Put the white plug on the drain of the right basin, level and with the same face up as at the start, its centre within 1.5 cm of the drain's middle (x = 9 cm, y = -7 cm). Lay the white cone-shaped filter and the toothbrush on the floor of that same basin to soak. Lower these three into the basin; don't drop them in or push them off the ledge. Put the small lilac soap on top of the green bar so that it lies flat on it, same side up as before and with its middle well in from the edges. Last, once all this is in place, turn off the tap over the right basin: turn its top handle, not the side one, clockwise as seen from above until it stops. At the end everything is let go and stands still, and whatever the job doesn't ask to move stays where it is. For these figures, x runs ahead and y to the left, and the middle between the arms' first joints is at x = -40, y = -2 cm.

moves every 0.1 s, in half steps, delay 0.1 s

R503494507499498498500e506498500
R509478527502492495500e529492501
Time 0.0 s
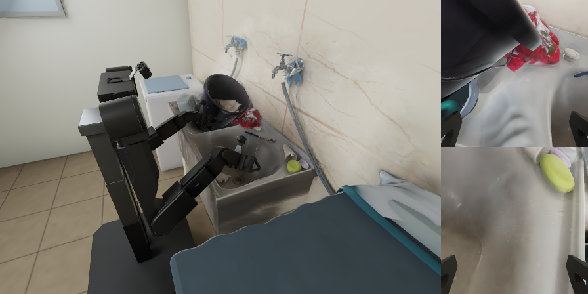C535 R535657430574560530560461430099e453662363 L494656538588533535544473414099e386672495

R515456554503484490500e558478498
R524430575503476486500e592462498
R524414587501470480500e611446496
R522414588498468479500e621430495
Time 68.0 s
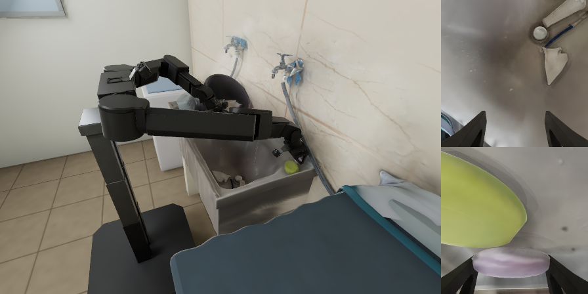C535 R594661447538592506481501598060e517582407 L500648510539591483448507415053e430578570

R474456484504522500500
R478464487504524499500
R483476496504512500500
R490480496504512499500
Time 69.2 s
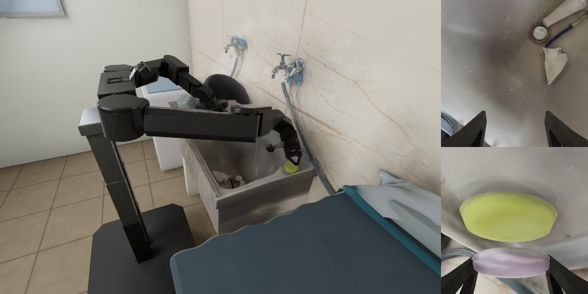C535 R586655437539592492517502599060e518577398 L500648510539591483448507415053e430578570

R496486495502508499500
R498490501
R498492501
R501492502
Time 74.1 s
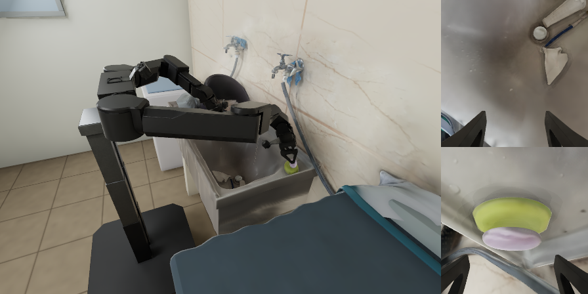C535 R581651437539592491521501598076e518575393 L500648510539591483448507415053e430578570

R496480501
R494462502
R487420510521502494495
R476394516539504491495
R468384522558506488492
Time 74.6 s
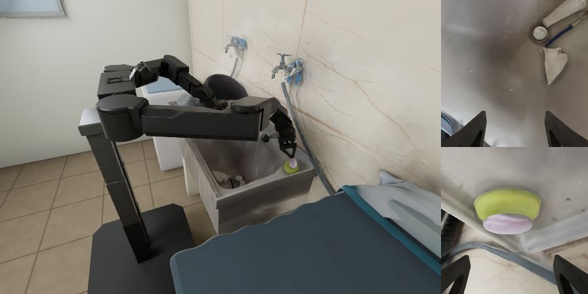C535 R579641438540592498523492597074e517572388 L500648510539591483448507415053e430578570

R465384531567508484492
R454394542572504486492e475558394
R447416534570504491492e474570414
R460400525563516492492
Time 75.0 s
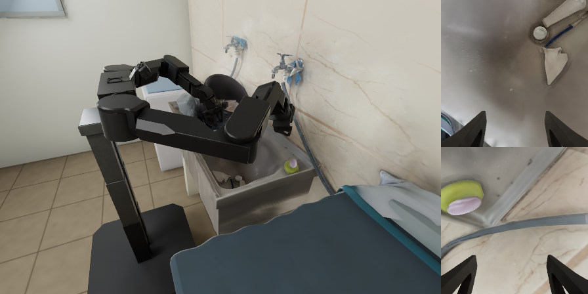C535 R574618444550581532526451583063e514576367 L500648510539591483448507415053e430578570

R461390531566522499492
R467386541563528511492
R467390548556532523492e511538539
R483392550549538532492e518488545
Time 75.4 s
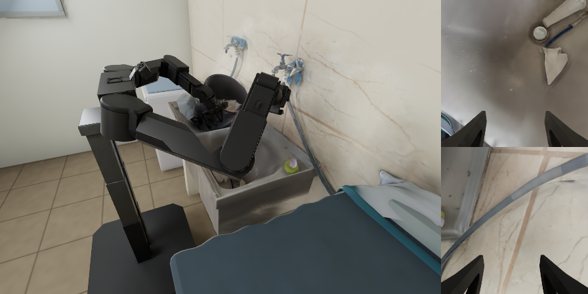C535 R564591450559558556541418541049e511591361 L500648510539591483448507415053e430578570

R500406522533542539492
R504404526531542544492
R498412538526538548492
R495420541523536551492e512412547
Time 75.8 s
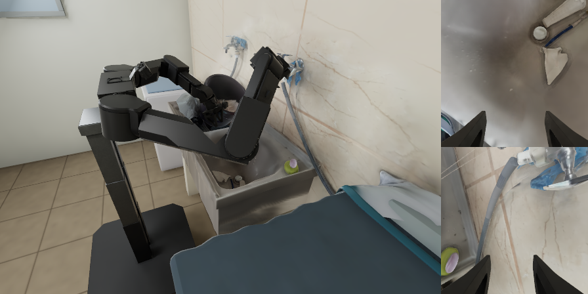C535 R562570455559560554571429502036e514584369 L500648510539591483448507415053e430578570

R500422537522536554492e506402541
R505422524515538552492
R504422531520538555492
R505428535515538552492e472362533
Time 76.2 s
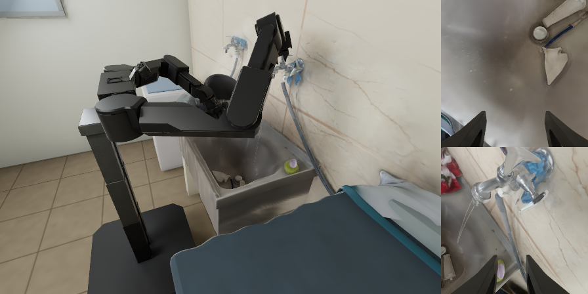C535 R559553462545572553589466471024e515565377 L500648510539591483448507415053e430578570

R507426529514540550492e464366540
R523468530509532533492
R530512537503518518493
R528546532499508513495
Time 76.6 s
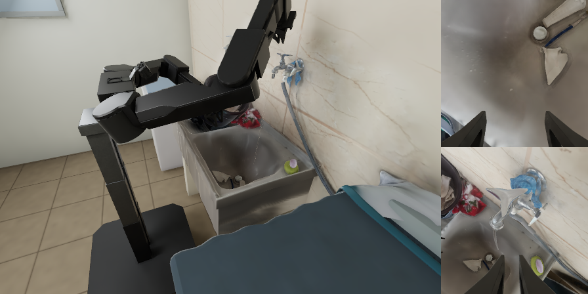C535 R558539467535577553587494451013e510544382 L500648510539591483448507415053e430578570

R522548521499504507495e496488512
R515538511498502505495e491478499
R517522493493506499500
R510496494
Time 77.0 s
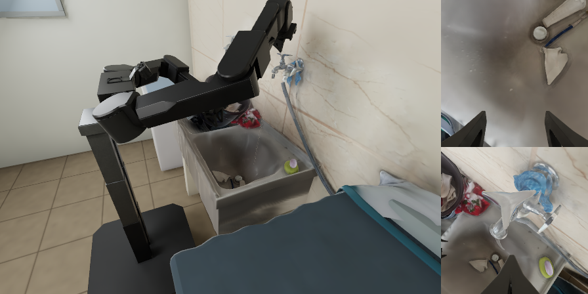C535 R561548474530580552586500449000e510543387 L500648510539591483448507415053e430578570

R507500495
R507502497
R506502498
R506502498
R504502499
R504502499
R504502499
R504502499
hold
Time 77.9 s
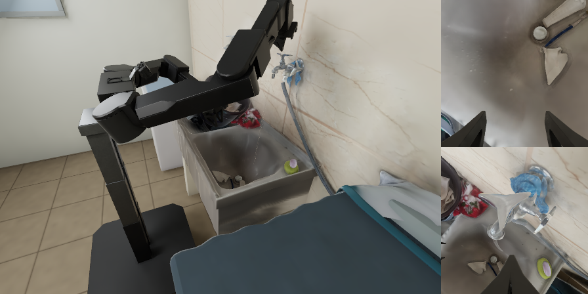C535 R562546473532579552586499448000e509542386 L500648510539591483448507415053e430578570

hold
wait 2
R506516510
R513528521
R515540526
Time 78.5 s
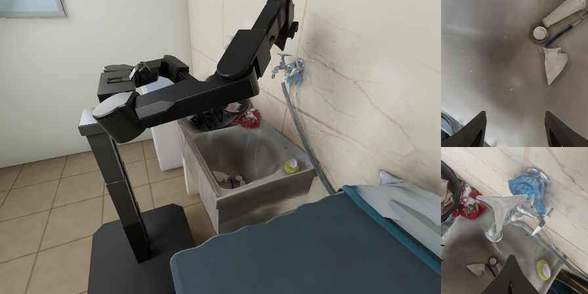C535 R563546473534578553585499447000e509542387 L500648510539591483448507415053e430578570

R515552533e502498525
R512552536e499494529
R515544526494502502500
R501520523498508501500
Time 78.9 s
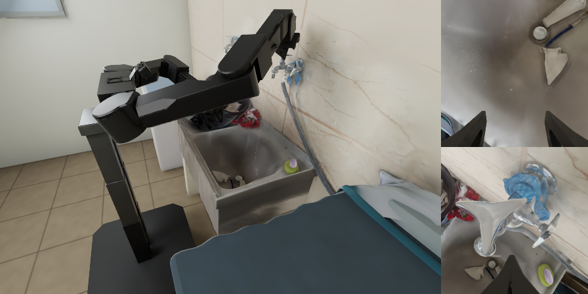C535 R567555477532579552585500447000e510543390 L500648510539591483448507415053e430578570

R489514520498512501500
R476514520497512499500
R468508523497510499500e489478504
R467504524497508499500e487472510
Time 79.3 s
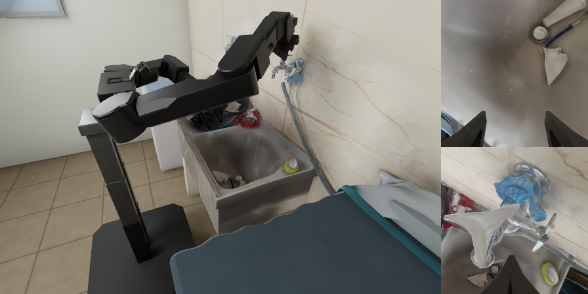C535 R568558479538579548577501437000e510542392 L500648510539591483448507415053e430578570

R469494519497512497500
R467488526499512496500
R467496531497510497500
R470498533497510497500
